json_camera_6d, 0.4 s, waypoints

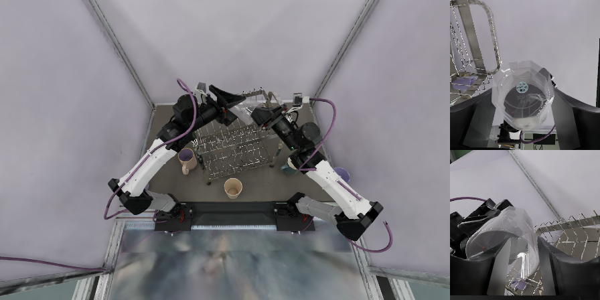R 98 -145 618, -63 -77 5, 42 -28 87, 39. L 51 -156 614, 79 -54 30, 4 -45 -89, 71. Camera 965, -3 -49 -87
{"right": {"position": [0.098, -0.145, 0.618], "rotation": [0.655, -0.568, -0.499, 0.416, -0.280, 0.865], "gripper": 0.039}, "left": {"position": [0.051, -0.156, 0.614], "rotation": [-0.615, -0.715, 0.331, 0.038, -0.447, -0.894], "gripper": 0.071}}

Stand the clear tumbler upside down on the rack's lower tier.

{"right": {"position": [0.100, -0.145, 0.624], "rotation": [0.645, -0.577, -0.501, 0.434, -0.263, 0.862], "gripper": 0.042}, "left": {"position": [0.049, -0.158, 0.610], "rotation": [-0.616, -0.711, 0.338, 0.020, -0.443, -0.896], "gripper": 0.030}}
